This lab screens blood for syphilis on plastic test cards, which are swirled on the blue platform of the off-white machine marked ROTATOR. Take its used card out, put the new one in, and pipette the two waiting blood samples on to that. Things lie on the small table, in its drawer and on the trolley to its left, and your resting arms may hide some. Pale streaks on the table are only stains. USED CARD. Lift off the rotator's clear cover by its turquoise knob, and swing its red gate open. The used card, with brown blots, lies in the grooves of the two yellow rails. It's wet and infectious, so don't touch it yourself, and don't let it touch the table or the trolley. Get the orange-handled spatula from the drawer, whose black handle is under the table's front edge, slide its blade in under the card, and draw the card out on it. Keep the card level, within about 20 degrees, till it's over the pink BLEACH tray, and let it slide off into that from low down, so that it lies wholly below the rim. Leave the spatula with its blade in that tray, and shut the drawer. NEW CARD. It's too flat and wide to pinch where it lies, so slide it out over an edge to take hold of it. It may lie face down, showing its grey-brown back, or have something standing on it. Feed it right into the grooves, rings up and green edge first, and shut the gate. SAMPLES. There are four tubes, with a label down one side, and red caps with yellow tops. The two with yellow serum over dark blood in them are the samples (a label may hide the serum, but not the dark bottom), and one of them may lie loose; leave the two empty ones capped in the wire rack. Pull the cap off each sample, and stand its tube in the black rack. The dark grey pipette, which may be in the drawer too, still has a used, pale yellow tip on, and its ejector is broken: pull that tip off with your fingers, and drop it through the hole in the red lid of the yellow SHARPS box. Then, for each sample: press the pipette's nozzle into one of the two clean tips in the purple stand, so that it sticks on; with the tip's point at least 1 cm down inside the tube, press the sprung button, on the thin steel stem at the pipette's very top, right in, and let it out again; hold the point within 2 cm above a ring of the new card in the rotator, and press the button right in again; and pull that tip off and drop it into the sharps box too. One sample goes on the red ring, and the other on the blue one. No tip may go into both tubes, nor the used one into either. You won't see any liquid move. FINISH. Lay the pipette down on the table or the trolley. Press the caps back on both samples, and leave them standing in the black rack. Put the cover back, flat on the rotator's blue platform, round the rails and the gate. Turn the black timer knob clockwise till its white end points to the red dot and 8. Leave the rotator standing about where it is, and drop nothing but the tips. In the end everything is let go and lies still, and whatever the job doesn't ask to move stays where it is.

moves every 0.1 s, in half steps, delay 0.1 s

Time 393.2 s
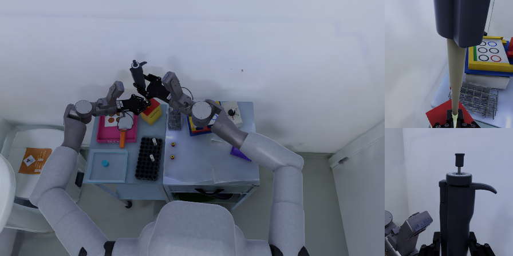C567 R449709386414499551551499586038e572710306 L455753387589534531533500406004e389714285

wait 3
R500486500
R500474500
R500468500
R500474498
R500480498
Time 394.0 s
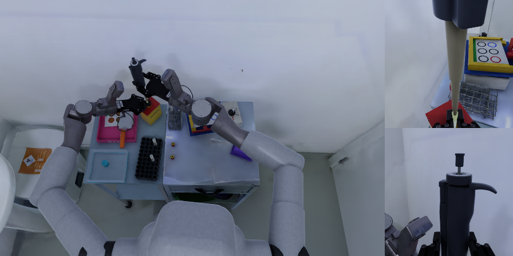C567 R449706386414500551551499586038e572708306 L455753387589534531533500406004e389714285

R502482500
R500480500
R502480500
R502480500
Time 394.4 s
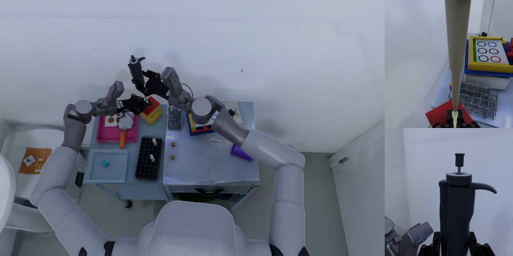C567 R449703385414500551551499586038e572707306 L455753386589534531533500406004e389714285

R502482500
R504488503
R502494502 Le499490504
R502496502 Le499490504
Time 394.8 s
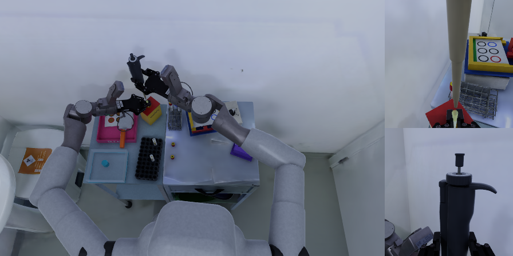C567 R449700385414499550550499586038e572706307 L455753387589534531533500406004e389714285

R502498500
R504498503
R502498502
hold
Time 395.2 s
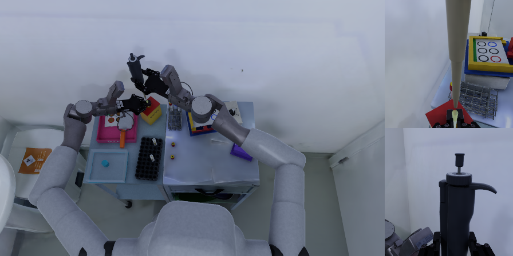C567 R449700385414499550550499586038e572706307 L455753387589534531533500406004e389713285

hold
hold
hold
hold
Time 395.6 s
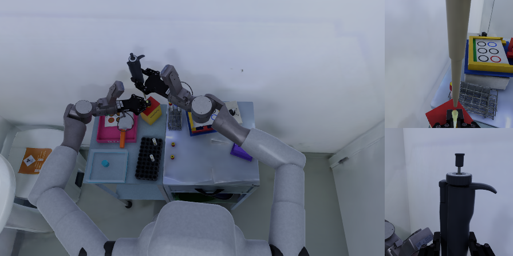C567 R449700385414499551551499586038e572706307 L455753387589534531533500406004e389713285

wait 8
L500500500500500500520
L500500500500500500520
L500500500500500500515
hold
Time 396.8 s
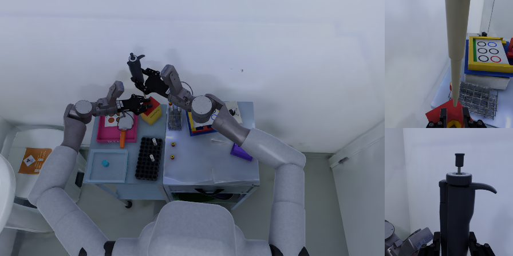C567 R449700386414499551551499586038e572706307 L455753387589534531533500406022e389713285

hold
hold
hold
R530504491
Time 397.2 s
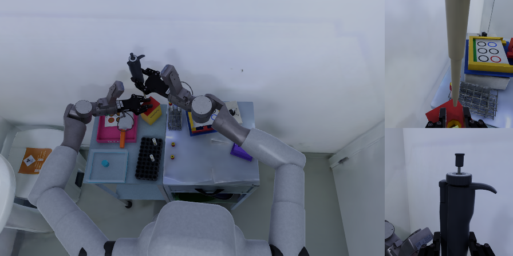C567 R449700386414499551551499586038e573706306 L455753387589534531533500406023e389713285

R558508483
R571512479
R542508484
R540506481
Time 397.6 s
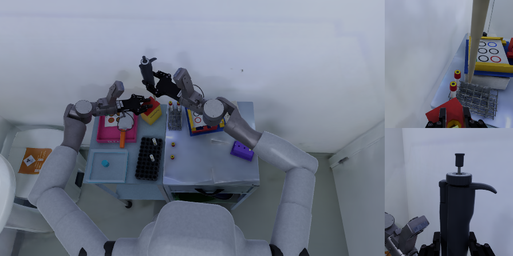C567 R460701383414500551551499586038e583707303 L455753387589534531533500406023e389713285

R552506471
R566510472e560518463
R542506482e535518474
R540508481 L502492488500500500527
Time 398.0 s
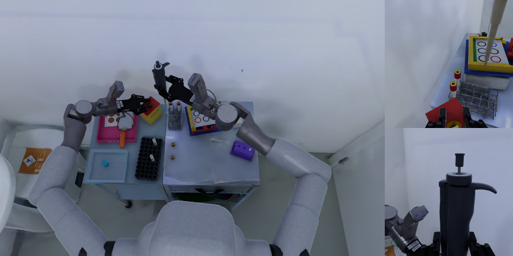C567 R470702379414499551551499586038e592708298 L455753387589534531533500406023e388712285

R554510474 L506482477500500498527
R568512474 L510478469500502498516
R542508484 L506486479
R540506483 L528494479
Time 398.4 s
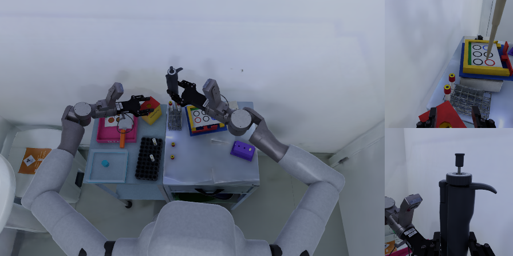C567 R481704375414500551551499586038e601709291 L456750383589533531533500406049e385711282

R554506474 L554500474
R570510477 L568502462498502498500
R542508484e527508466 L544502474
R542508484e525510464 L542504473
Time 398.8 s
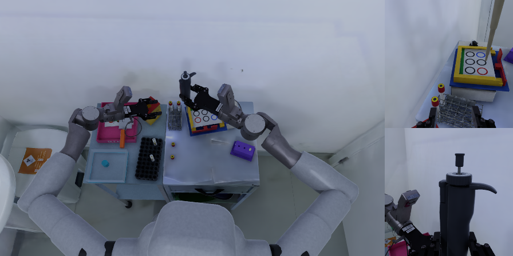C567 R492705372414499551551499586038e609708284 L465749378589533532533500406049e384711279

R554512474 L553504469500502498500
R570514477 L569504460
R542510484 L544506474
R542508484 L544504474
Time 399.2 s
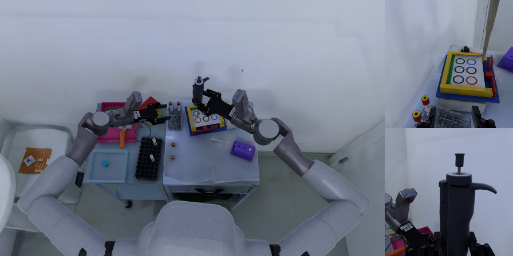C567 R503707368414500551551499586038e615708275 L475749373590532531533500406049e383712278

R552510473 L555506470500500498500
R568514476 L567506458
R542510484 L544508470
R542508484 L544506472
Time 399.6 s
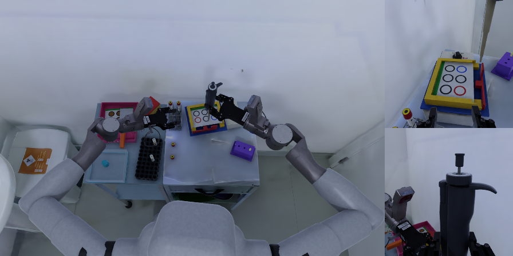C567 R513708364414499551551499586038e621705267 L484750368590531532533500406049e383714277

R552508473 L555506470500500498500
R566514474 L569506458
R540512481 L544506470
R541512479 L544506472e512522500
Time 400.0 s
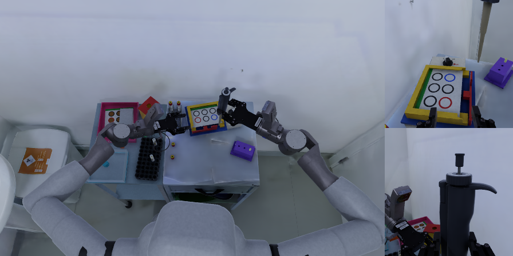C567 R524710360414499551551499586038e625702258 L494750363590530532533500406049e385716278

R550510471500498502490 L555508470e516528503
R566516472 L571502460499504496500
R542514482 L544500474
R542514482 L542504473
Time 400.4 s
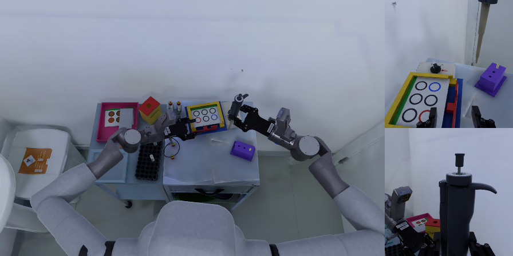C567 R534711355414498550550499586038e627698250 L504751358590529531533500405049e388720279

R551512469 L555508470500500498500
R564518465 L569508456
R541514479 L544506470
R541514477 L544506472
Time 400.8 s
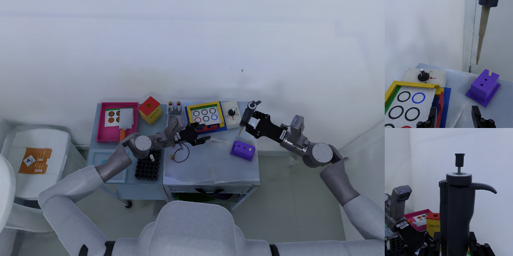C567 R544713350414498550550499586038e628693243 L514752353591528531533500406049e391723280

R549512465 L553508469
R562518463 L567508456500502498500
R539514477 L544504470
R521522488 L545506468
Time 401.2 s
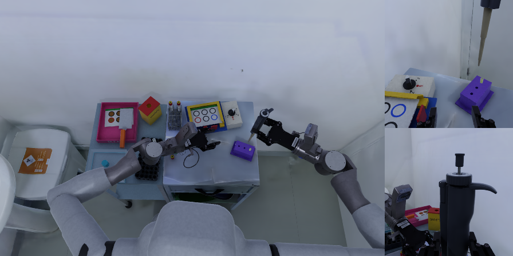C567 R554714344414498550550499586038e629689237 L524753347591527532533500406049e395727282

R512530488 L555508468
R514536490 L563508457498504498500e538538501
R507526493 L540506471e527530497
R501520496 L532504482
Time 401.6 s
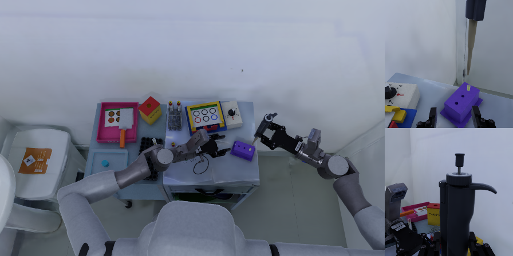C567 R557719342414499551551499586038e629688236 L534755341591527531532500405049e401732283

R499518496 L532502484500498498500
R496518497 L533504478
R496514497 L526506479
R496512497 L521502484
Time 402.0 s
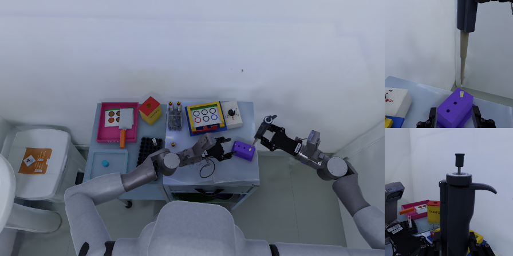C567 R558722342414499551551499586038e629688237 L539756339591526532533500406049e405735284

R498512498 L519502487
R496512497 L516502489
R496510499 L514504488
R496510499 L514504488
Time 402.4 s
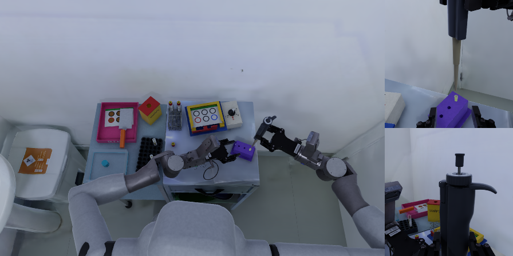C567 R557723341414499551551499586038e629689237 L542756337591526532533500406049e407736284

R498510498 L514504488
R498508498 L509502494
R496506497 L505502497
R496504497
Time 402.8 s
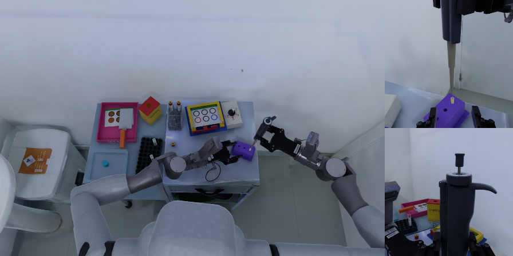C567 R558724342414499551551499586038e629689237 L544756336591526532533500406049e408737284

R496504497
R496502499
hold
hold
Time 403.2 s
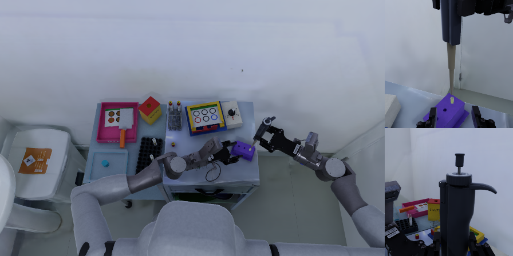C567 R557724341414499551551499586038e629689238 L544756335591526532533500406049e409737284

hold
R498504500
R498510498
R498512498
R500514500
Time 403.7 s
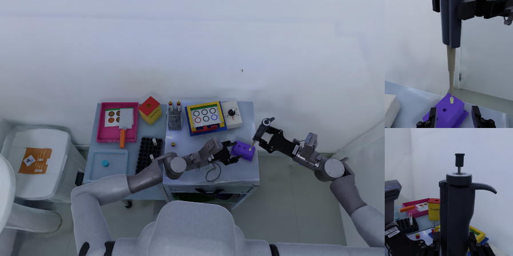C567 R557725341414499550550499586038e629690238 L545756335591526532533500406049e409737284

R502514502
R502516502
R502512500
R502512500
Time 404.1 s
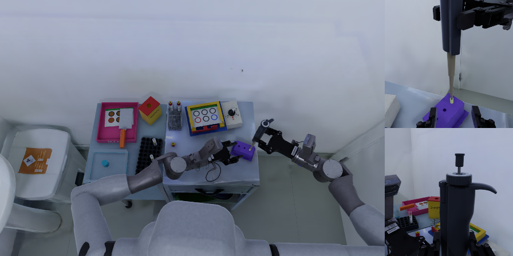C567 R557728341414499550550499586038e629691239 L545756335591526532533500406049e409737284

R500514500
R500510500
R500510500
R500514500
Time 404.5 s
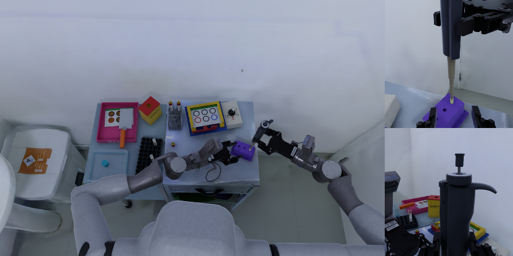C567 R557730341414499550550499586038e629691240 L545756335591526532533500406049e409737284

R500514500
R500512500
R500518500
R500500500500500500490
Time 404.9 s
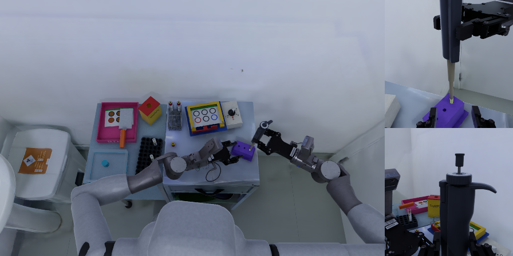C567 R557731341414498550550498586038e629692240 L545756335591526532533500406049e409737284

R500500500
hold
hold
R500486500
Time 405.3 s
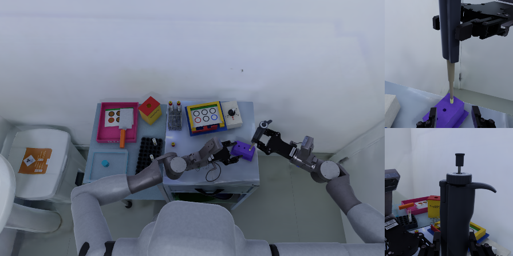C567 R556731341414497550550498586038e629692240 L545756335591526532533500406049e409737284

R500470500
R500450500
R502438500
R502428500
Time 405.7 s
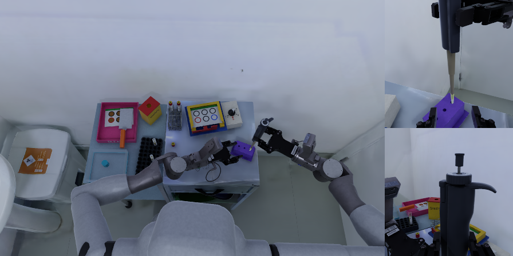C567 R556725341414499550550500586038e629690238 L545756335591526532533500406049e409737284

R500422500
R500448500
R500478500
R500496500
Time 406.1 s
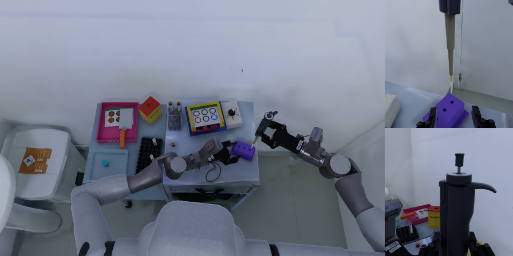C567 R557715341414498550551499586038e629687234 L545756335591526532533500406049e408737284

hold
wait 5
L478480500503502496460
L457458502503504494460
L444448508503502494464
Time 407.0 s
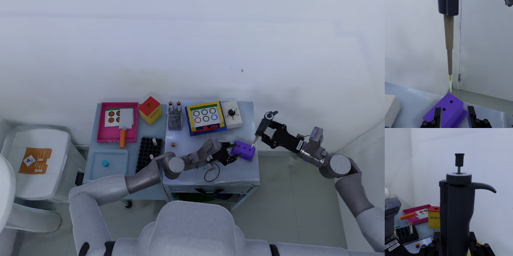C567 R557714341414498550551499586038e629687234 L542754335592525530532500405027e406736284

L466464508503502496483
L466464506
L455452504503502496500
L446442508505502495500
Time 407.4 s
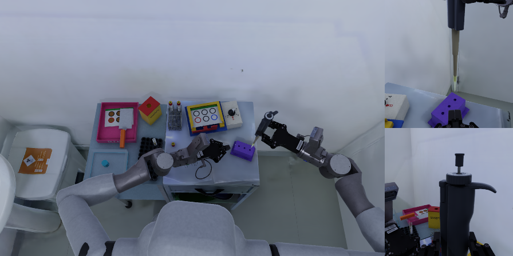C567 R557714341414498550551499586038e629687234 L534747335593523529530499405000e399732281

L466466506
L466464506
L457452500500502498500
L446442506503502496500
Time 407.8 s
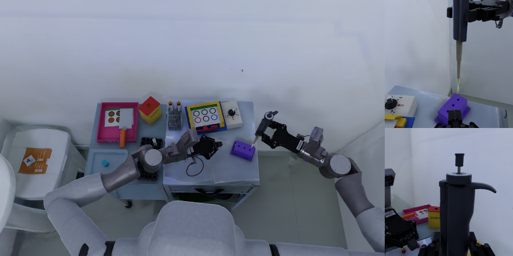C567 R557714341414498550551499586038e629687234 L526739336594521528529500404000e392727278

L466464506e479488482
R471498503 L466464506504500499500e479488482
R442496505502498500490 L457454500503502496500
R424496502 L446446504
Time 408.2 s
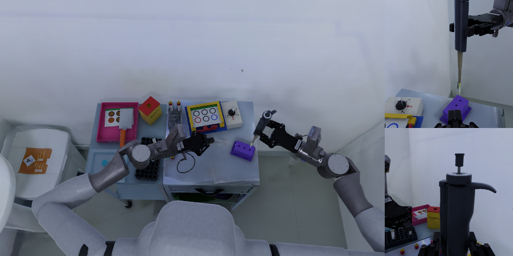C567 R553714342414498551551498586038e629687235 L517730336595519527527500404000e386722275

R453498501 L466464506
R451496499 L469462504
R438496505 L459452500500502498500
R423494500500494502490 L448440504
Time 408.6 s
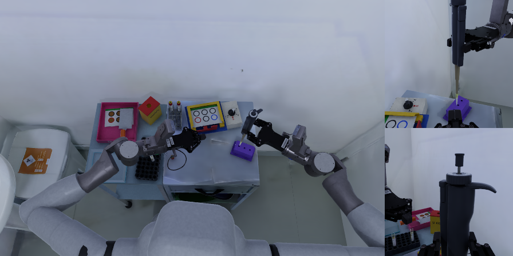C567 R542714343414498551551498586038e629690239 L510722336595518526526500404000e381717271

R451494499 L468462506
R453494499 L469462504504500499500
R439496501 L459452500
R422492495500496500490 L450440505
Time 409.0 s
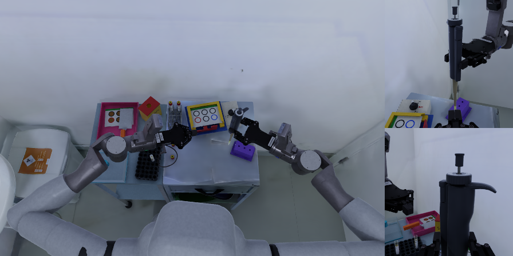C567 R531713344413498550550499587038e628694244 L502714337595516525526500403000e377711267

R452494495 L471462503
R454492495 L471462503
R440494497502498500490 L461450501500502498500
R423490489502494500490 L452438505
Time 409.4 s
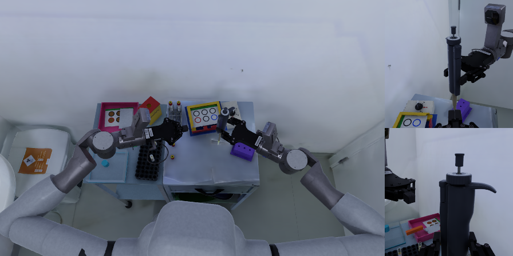C567 R520712343413498549549499587038e627698249 L495705337596516525525500403000e374706263

R452492493 L468462506
R453490491500496502490 L469462504
R440492493500496500490 L461450501
R423488485502492500490 L452436507
